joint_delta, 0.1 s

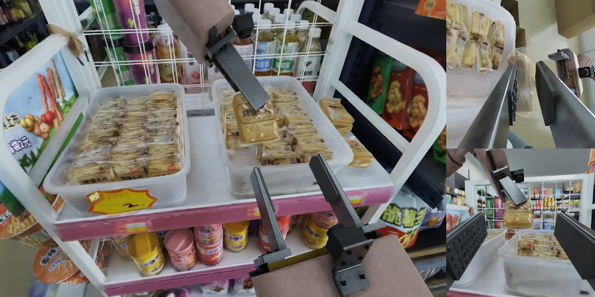R joints -76 56 45 -71 3 -55 33, 471 -173 142, 54 77 34, 82 -57 0, 69. L joints -140 -101 141 -70 -55 67 -22, 533 -81 181, 8 -73 -68, -58 -59 56, 17. Camera 275 -234 345, 59 48 -65, 63 -78 0

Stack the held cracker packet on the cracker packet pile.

R500501500501500500500501 L538511487449510482411497
